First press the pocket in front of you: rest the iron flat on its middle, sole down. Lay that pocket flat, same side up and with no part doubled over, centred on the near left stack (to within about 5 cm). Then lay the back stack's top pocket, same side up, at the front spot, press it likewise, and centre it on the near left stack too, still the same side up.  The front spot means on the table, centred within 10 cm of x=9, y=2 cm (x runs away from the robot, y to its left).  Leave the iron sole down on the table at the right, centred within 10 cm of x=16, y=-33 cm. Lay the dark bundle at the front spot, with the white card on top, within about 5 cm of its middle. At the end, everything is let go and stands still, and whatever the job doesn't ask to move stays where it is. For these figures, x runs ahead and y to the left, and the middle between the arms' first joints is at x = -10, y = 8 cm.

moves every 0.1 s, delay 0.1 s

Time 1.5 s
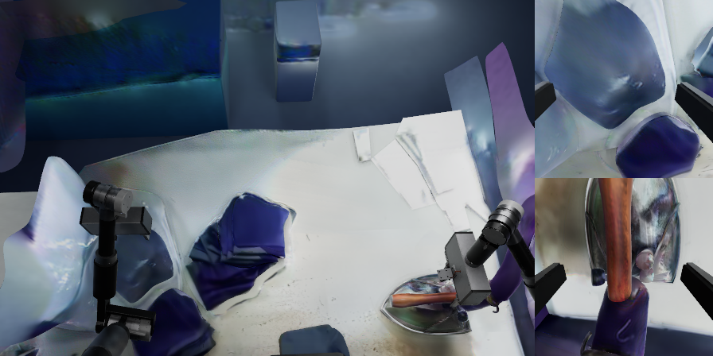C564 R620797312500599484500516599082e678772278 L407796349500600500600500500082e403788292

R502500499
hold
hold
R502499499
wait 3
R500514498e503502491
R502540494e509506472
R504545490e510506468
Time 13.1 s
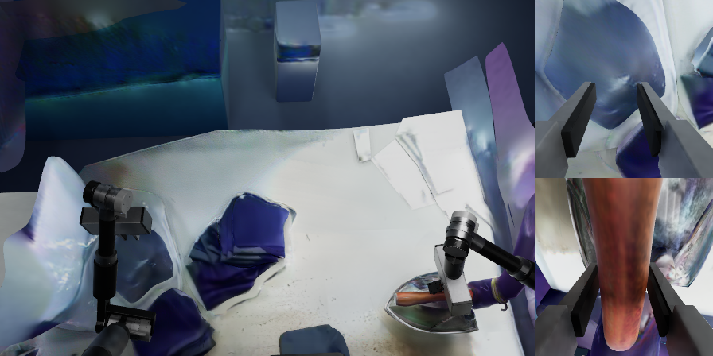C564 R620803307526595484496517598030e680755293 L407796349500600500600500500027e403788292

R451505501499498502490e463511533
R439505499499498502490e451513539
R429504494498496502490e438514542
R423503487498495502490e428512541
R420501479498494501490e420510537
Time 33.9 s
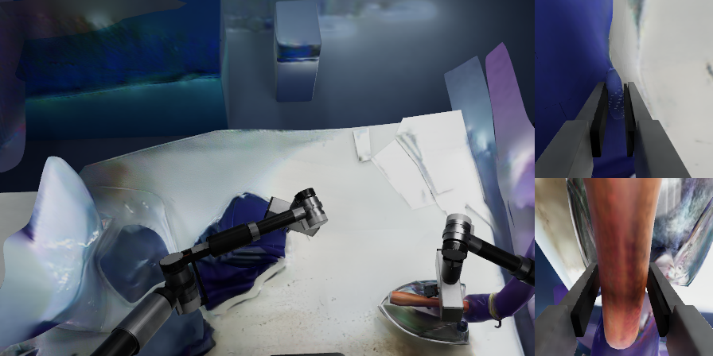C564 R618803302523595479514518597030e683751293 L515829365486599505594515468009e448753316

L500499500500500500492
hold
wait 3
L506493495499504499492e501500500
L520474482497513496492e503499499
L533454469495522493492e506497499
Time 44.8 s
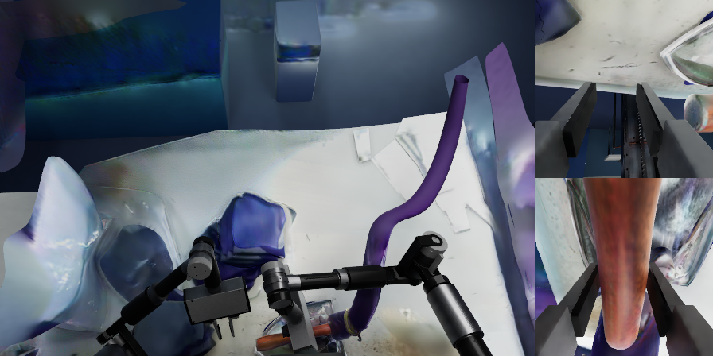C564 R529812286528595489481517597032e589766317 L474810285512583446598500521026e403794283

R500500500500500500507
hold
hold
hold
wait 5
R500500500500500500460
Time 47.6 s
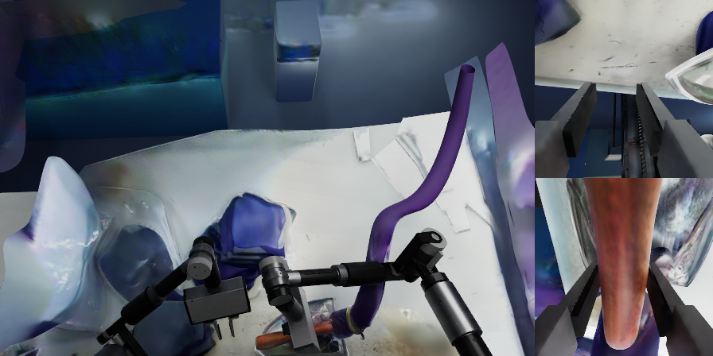C564 R529802286528595489481517597030e587763318 L474810285512583446598500521026e403794283

R524501514497505503490e534513498
R537502520496508504490e550519495
R550503523495511504490e562522490
R563505524496513504490e573523483
R574507522497515503490e580522475
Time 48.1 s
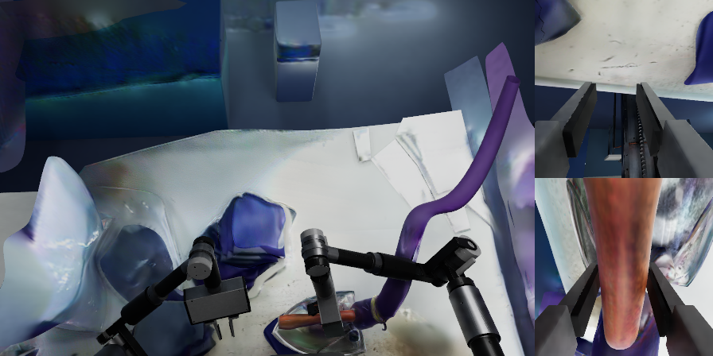C564 R547802296520596479493523597030e610771315 L474810285512583446598500521026e403794283

R583507518498515501490e582518467
R589507512500515499490e581512461
R589504505502515497490e578506456
R587501498502513495490e570499455
R579498493502511495490e560495456
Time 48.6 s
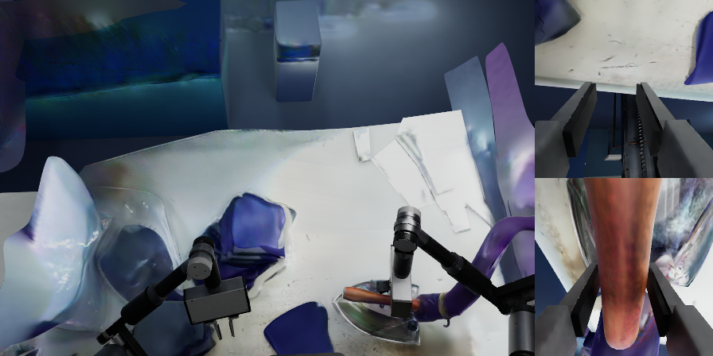C564 R591804304515596475518523596030e650778299 L474810285512583446598500521026e403794283

R567497491502510495490e549492461
R550496492502507495490e535492470
R530497494501504496490e520494483
R511499497e508497493
hold
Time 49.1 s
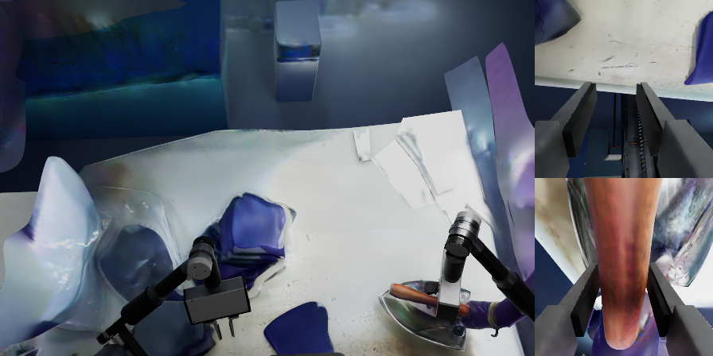C564 R617803301519595475532518593030e671775284 L474810285512583446598500521026e403794283

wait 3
R499511500e503501494
R499531500e507504484
R501535499e508505481
R502518498e504503489
R501503499
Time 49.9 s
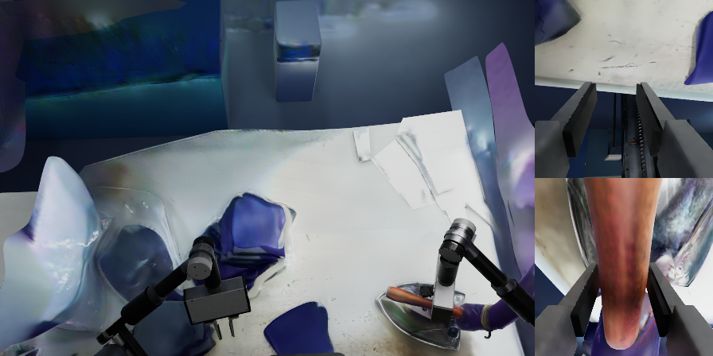C564 R617813301519595476532518593030e673776279 L474810285512583446598500521026e403794283

hold
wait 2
R500500500500500500540
R500500500500499500540
R500500500500500500533
R500500500500500500507
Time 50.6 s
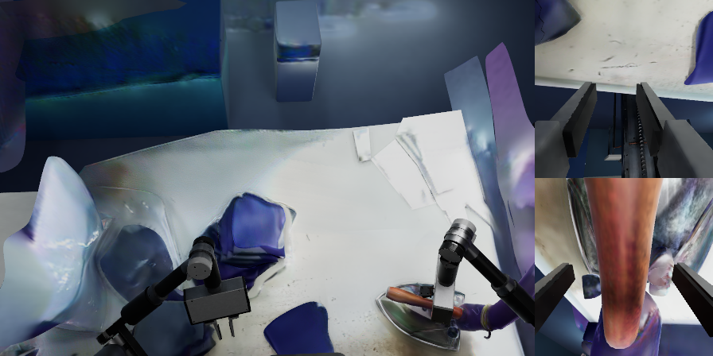C564 R617813301519595476531518593069e673776279 L474810285512583446598500521026e403794283

hold
hold
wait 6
R496483505e493499512
R489451513e478495536
R488445516e474493541
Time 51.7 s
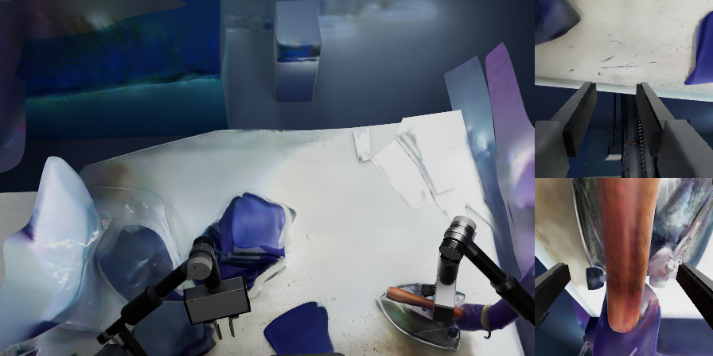C564 R617807302520595475531519593076e672776282 L474810285512583446598500521026e403794283

R493472510e486496521
R498494504
hold
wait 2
L509504499500496501500e502501499
L533513495500487501500e508504495
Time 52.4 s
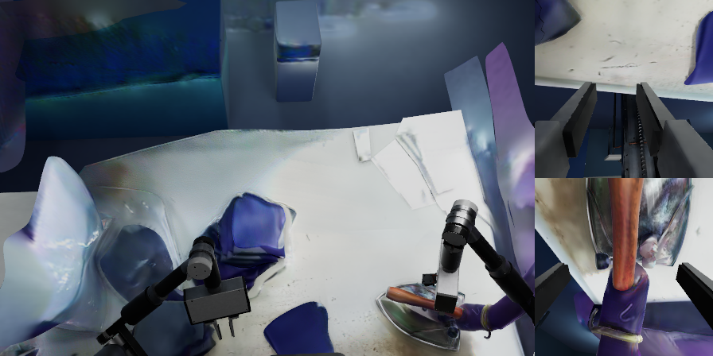C564 R614796305519595475531518593076e665774291 L474810285512583446598500521026e403794283

L557523491500479501500e513508490
L567526488499476500500e516509487
L559523490500479499500e514508488
L539515492500487499500e510505492
L515506495499496500500e505502497
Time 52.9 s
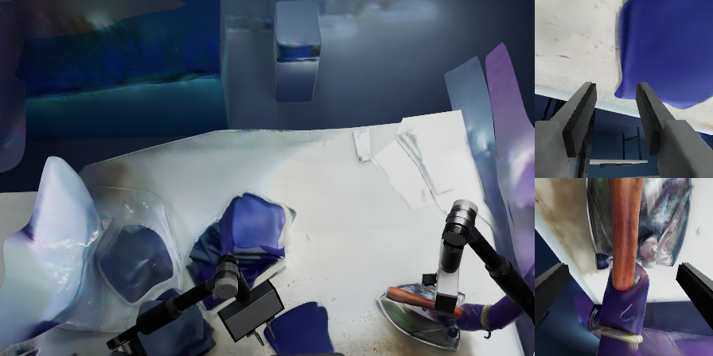C564 R614796305519595475531518593076e665774291 L502821283531583454583500556026e409798279

L502501499
hold
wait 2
L503511495500499500500e498504493
L508532486500498500500e495510480
L508537482e495511477
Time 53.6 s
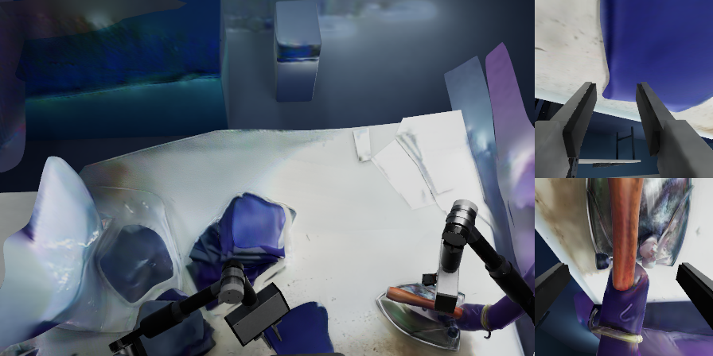C564 R614796305519595475531518593076e665774291 L506826281533583455581500558026e410799277

L502519489e497505488
L500504496
hold
hold
hold
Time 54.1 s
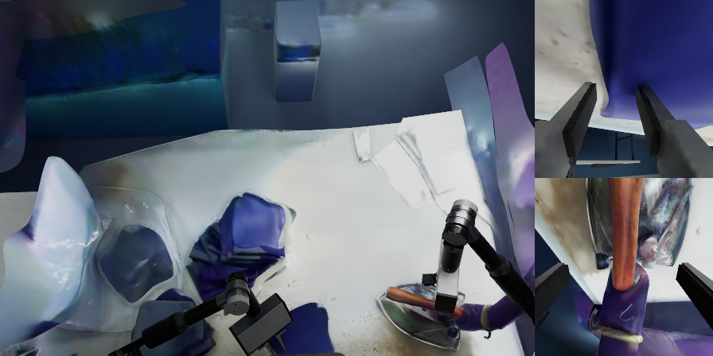C564 R614796305519595475531518593076e665774291 L508833277533583455581500559026e410801272

L500500500500499500474
L500500500500499500474
L500500500500500500492
L500500501500500500492
L500500500500500500492
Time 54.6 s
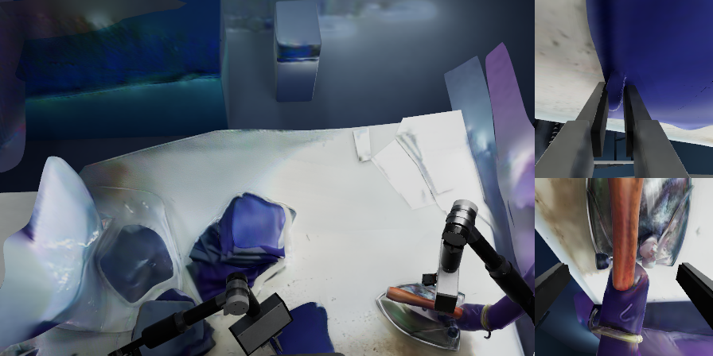C564 R614796305519595475531518593076e665774291 L508833277533583455581500559008e409801273

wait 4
L496498501500502500492e498498504
L484493504501506502492e492492516
L469487509501512504492e485482532
L455479514501517506492e479472545
L441472519501520508492e473462553
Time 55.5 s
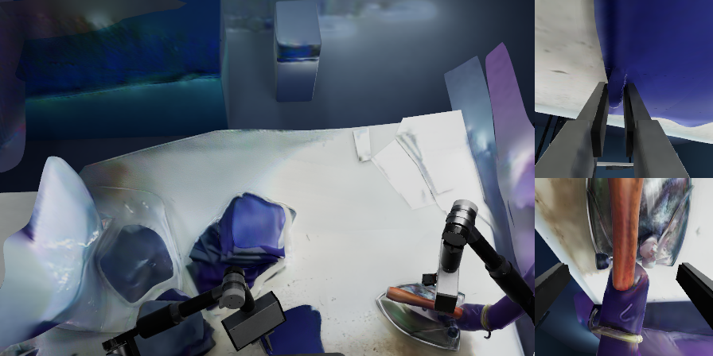C564 R614796305519595475531518593076e665774291 L501830278526584452586503551008e406798278

L433465523501521509492e470453554
L425456526500522511492e468444554
L424450526499521512492e469438549
L427446524499519512492e470436542
L433446521499517511492e473439533
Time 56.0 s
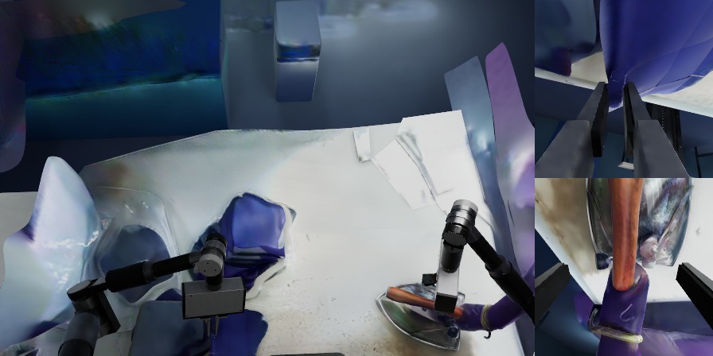C564 R614796305519595475531518593076e665774291 L464809287490584446597520513008e390772305

L446453516498513509492e478448523
L461463511498509506492e483460515
L476477507499505504492e490475508
L492491503e497490503
L499498501
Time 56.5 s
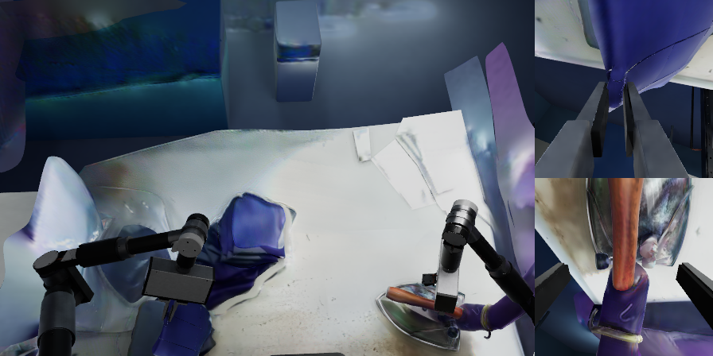C564 R614796305519595475531518593076e665774291 L438787293466578448593534490008e379748316

hold
hold
hold
L496507502e495503496
L486525506500499499492e483512487
L473546508500498498492e469520475
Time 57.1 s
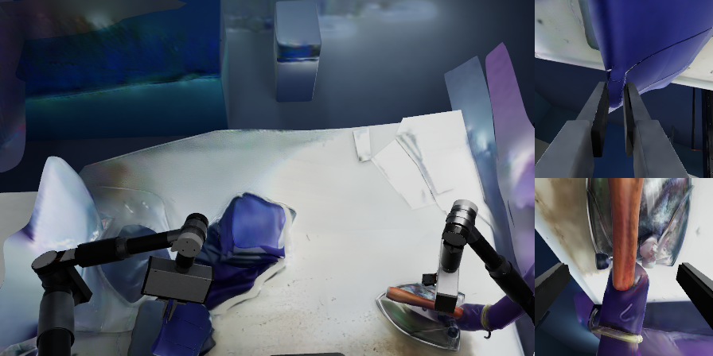C564 R614796305519595475531518593076e665774291 L436789294466579448594534490008e377749314

L459559507e461523466
L450559503499500501492e461521464
L452549499499501503492e467515468
L466531497e479508478
L486512498e491503491
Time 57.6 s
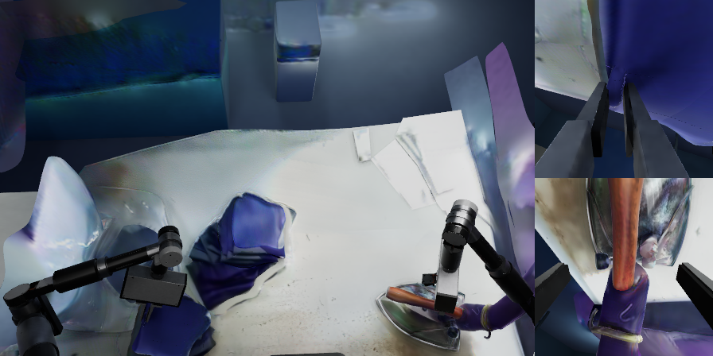C564 R614796305519595475531518593076e665774291 L417815297466579449594534490008e362758300

L497503499
hold
hold
hold
L500500500500500500518
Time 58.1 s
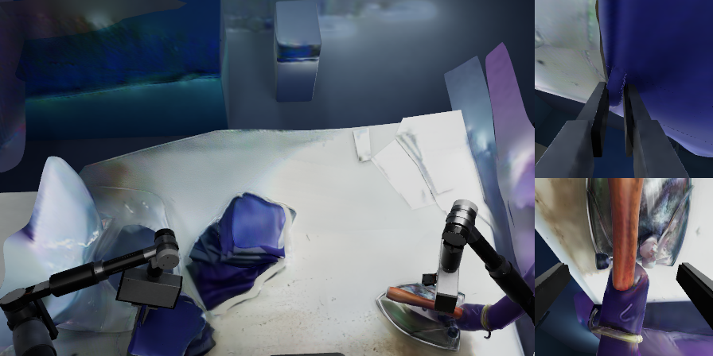C564 R614796305519595475531518593076e665774291 L413818297465578448593535490008e359758298

L500500500500500500518
L500500500500500500506
hold
hold
hold
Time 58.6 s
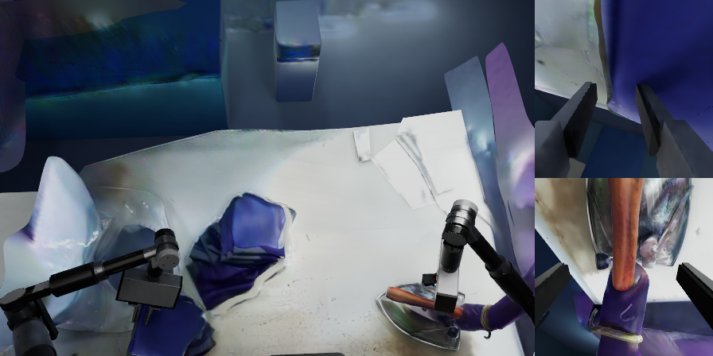C564 R614796305519595475531518593076e665774291 L413818297465578448593535490026e359758298

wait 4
L502489503e502496504
L507470509e506490512
L508466511e507488514
L504483507e504493507
L501497502
hold
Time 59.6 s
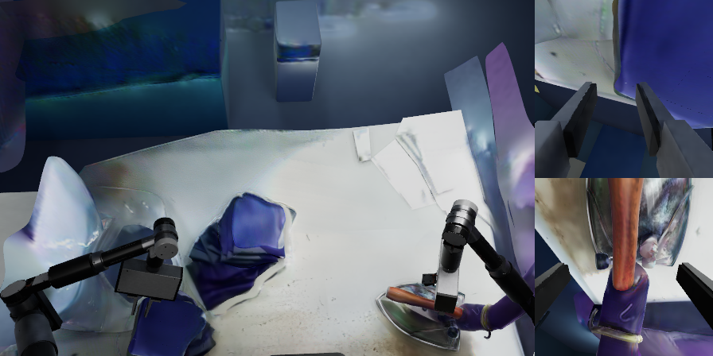C564 R614796305519595475531518593076e665774291 L415808300466578448593535490026e361754301

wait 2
L506500509502497497500e499497501
L519501534508489491500e496489504
L531498565514481484500e493480506
L533489587518478480500e491476506
L525481586518481482500e491479504
